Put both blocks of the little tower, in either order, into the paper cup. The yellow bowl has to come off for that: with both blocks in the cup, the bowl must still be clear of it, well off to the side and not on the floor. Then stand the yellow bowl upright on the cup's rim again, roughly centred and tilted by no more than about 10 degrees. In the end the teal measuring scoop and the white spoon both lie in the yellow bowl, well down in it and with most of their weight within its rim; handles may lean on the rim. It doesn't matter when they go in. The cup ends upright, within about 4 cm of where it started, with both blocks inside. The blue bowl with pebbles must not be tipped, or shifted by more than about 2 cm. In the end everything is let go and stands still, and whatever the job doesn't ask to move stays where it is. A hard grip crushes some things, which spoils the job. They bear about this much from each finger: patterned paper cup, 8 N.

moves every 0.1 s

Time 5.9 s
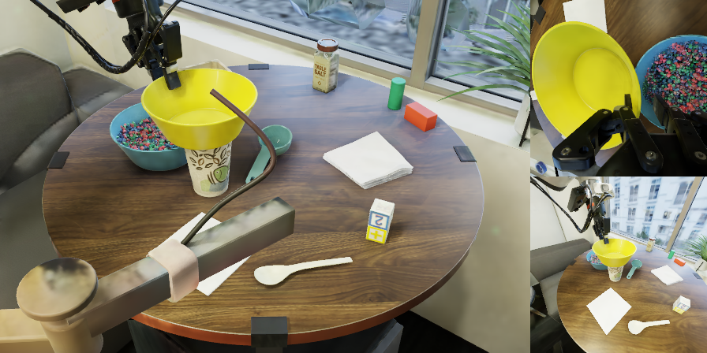C537 R457606443529591469434542562029e392535353

R501500491503500499489
R501500492
R502501492
R501502492
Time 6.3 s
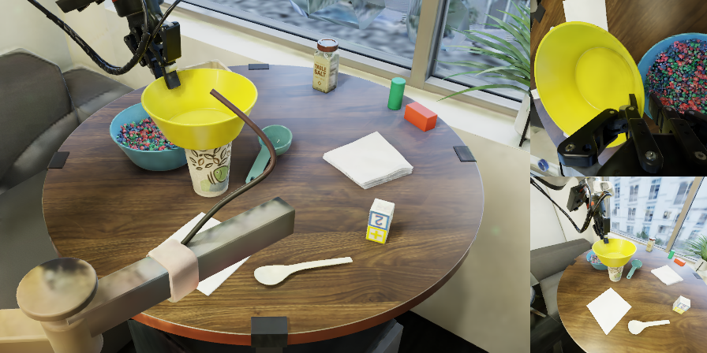C537 R458605442530591471435542563022e391534351

R499504493
R497505496
R497504499
R498503501
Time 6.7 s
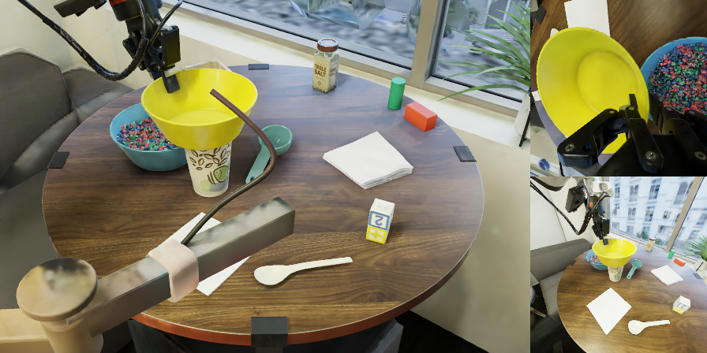C537 R458606440530591471435542563022e390533349

R499501502
R499500502500500501478
R499500502500500501478
R499500502500500501481
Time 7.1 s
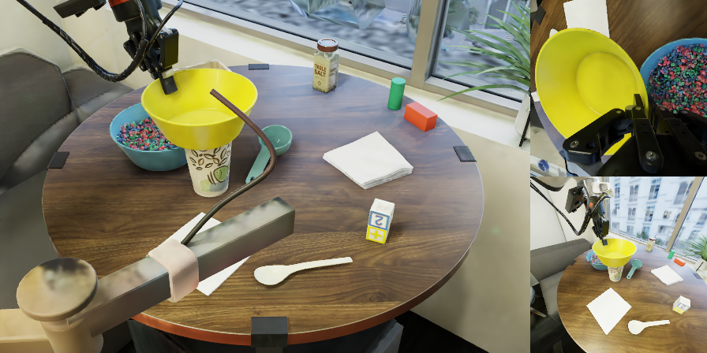C537 R457606440530591471435541563007e390533349

R500500502500500500490
R500500502
R500500502
R500500502
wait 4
R500487502
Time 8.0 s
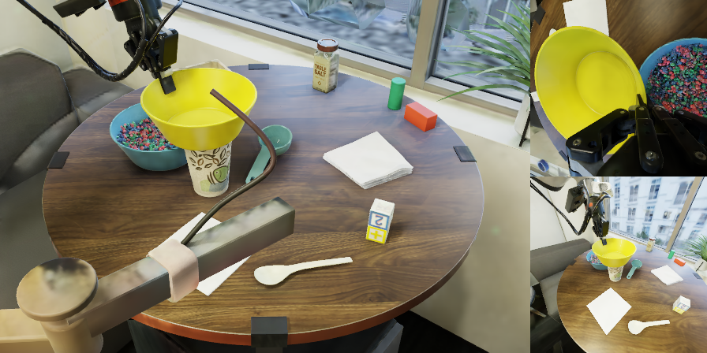C537 R457606440530591472434541563003e390533349

R500473502
R490472490
R479476477
R472483468
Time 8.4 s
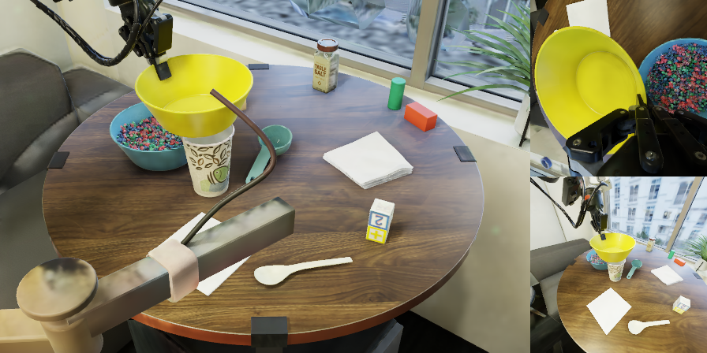C537 R455599440530591473435541564003e389532347

R466491459
R463498453
R461503449
R470504459
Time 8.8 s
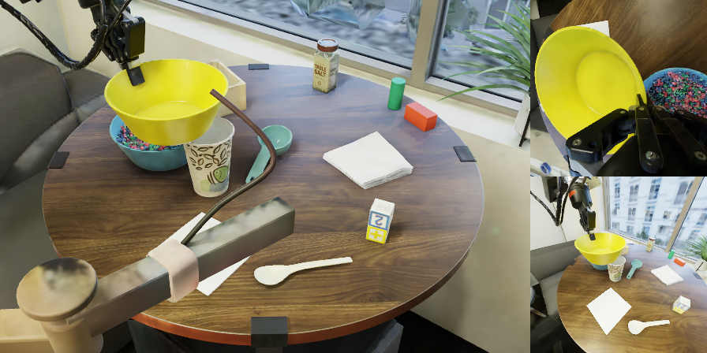C537 R446598431529591471434541563003e383527339

R471508461
R470511461
R467515459
R474511466
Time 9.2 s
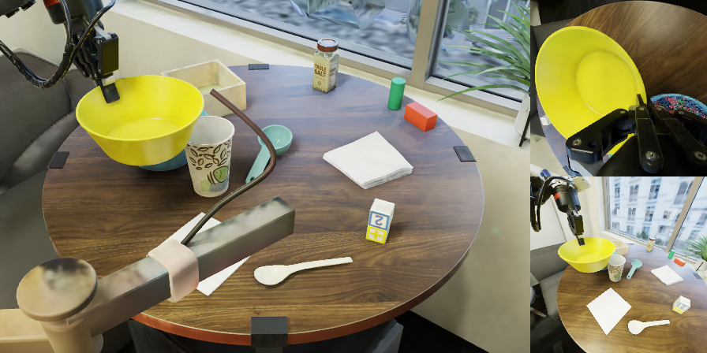C537 R438601422529591470434541563003e378524330

R475516467
R475522467
R473528465
R475535468
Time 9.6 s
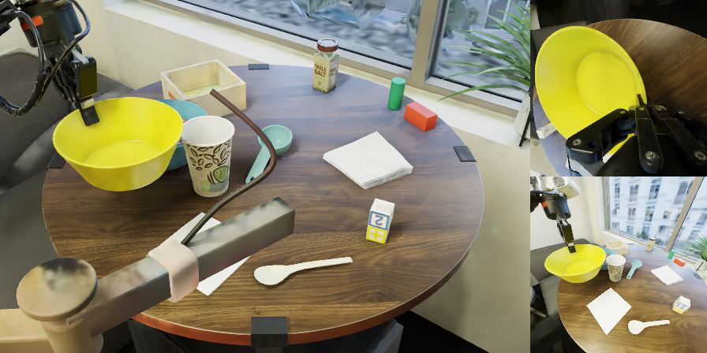C537 R431607415528591470434541563003e374523324

R480536472
R485534476
R488529480
R491522484
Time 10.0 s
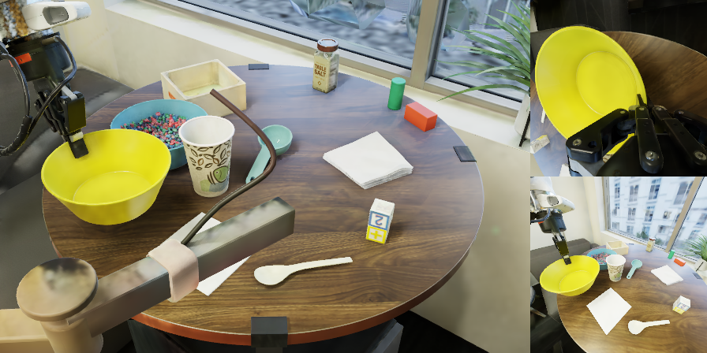C537 R427617411529591470434541563003e372523320

R493517487
R495513490
R497511491
R497510492
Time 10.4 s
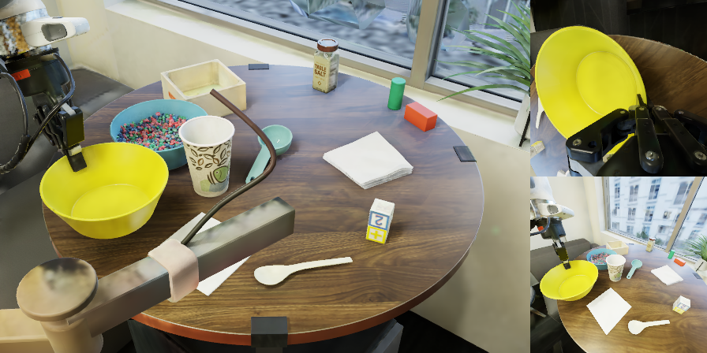C537 R426622410528591471434541563003e372523320

R498509493
R498509493
R499510493
R499508494
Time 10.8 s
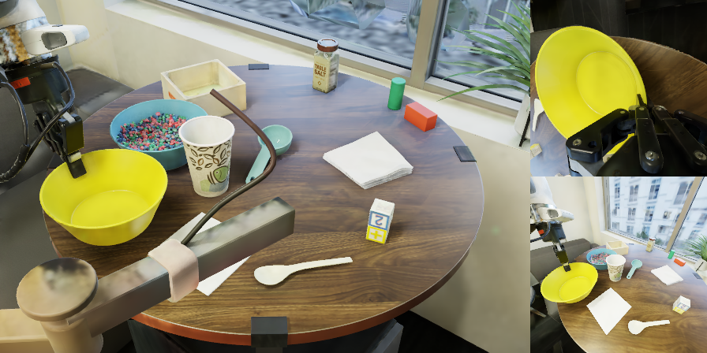C537 R425625409528592471434540564003e372523320

R500505494
R500503495
R500502495
R501501495
R501501495
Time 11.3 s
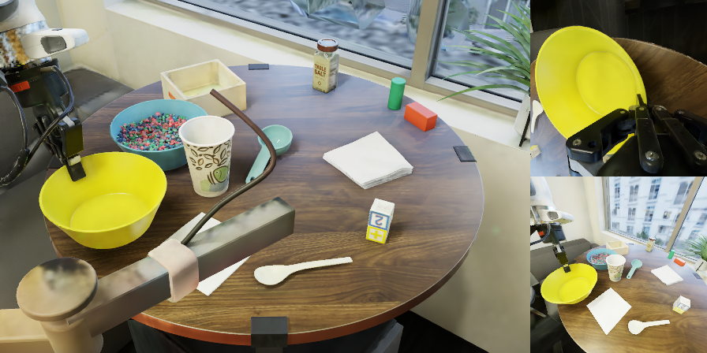C537 R425626409528592471434540564003e372523320

R501500495
R502499496
R503498496
R503498497
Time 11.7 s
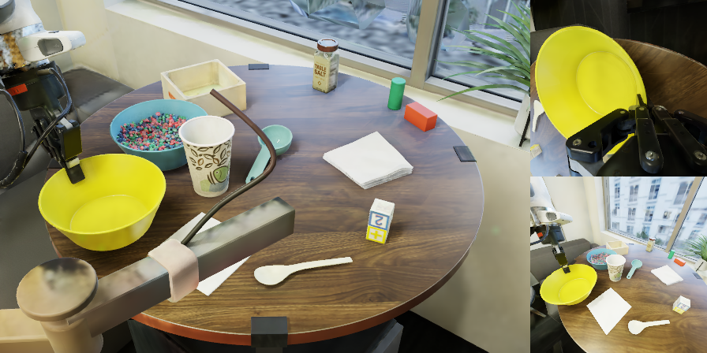C537 R425626408530591471434541563003e372523319

R502498498
hold
hold
hold
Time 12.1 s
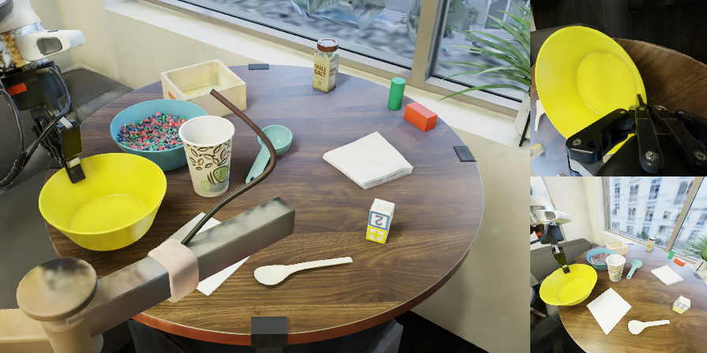C537 R425625407530591471435542563003e371522319

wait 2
R500508500
R499515500
R499519500
R500521500
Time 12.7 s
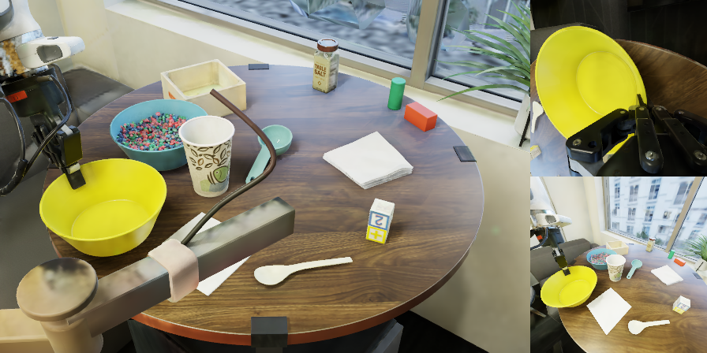C537 R425629407530591472434541563003e371522319

R500518501
R501515502
R501510503
R501506503
